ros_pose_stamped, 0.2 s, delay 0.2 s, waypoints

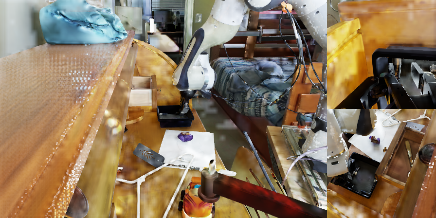R 553 -293 30, 25 -25 -94, -25 92 -31, 26. Camera 375 808 512, 22 -89 -39, -97 -24 0
pose: {position: {x: 0.5528, y: -0.2931, z: 0.0300}, orientation: {x: -0.143, y: 0.974, z: -0.143, w: 0.107}}
gripper: {position: 0.0258}

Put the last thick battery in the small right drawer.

pose: {position: {x: 0.5572, y: -0.2960, z: 0.0227}, orientation: {x: -0.145, y: 0.974, z: -0.137, w: 0.106}}
gripper: {position: 0.0256}
